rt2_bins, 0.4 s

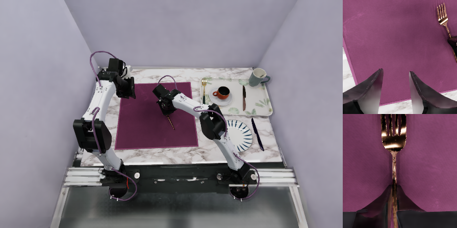R 372 67 20, 33 18 -93, 46 -89 0, 6. L 386 256 191, 46 -18 -87, -5 -98 18, 36. Camera -158 32 947, 49 0 -87, 1 -100 0

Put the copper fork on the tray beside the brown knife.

0 132 111 149 127 129 119 255 128 128 128 128 128 128 148
